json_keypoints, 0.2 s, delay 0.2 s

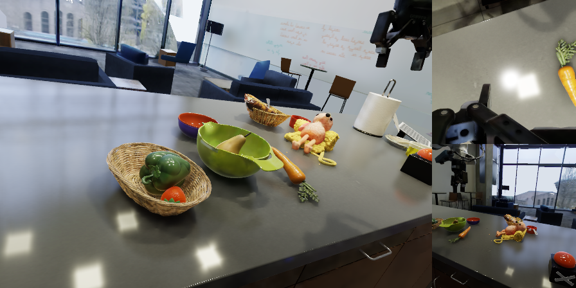R 335 -18 334, -16 -10 -98, 24 96 -13, 87. Camera -6 574 314, 79 -47 -39, -41 -88 23
{"arm": {"points": [354.2, -6.8, 452.1, 322.2, -70.1, 341.3, 347.5, 33.4, 327.1]}}

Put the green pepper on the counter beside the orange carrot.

{"arm": {"points": [364.7, 65.8, 419.2, 326.8, 7.8, 307.5, 368.9, 105.7, 294.1]}}
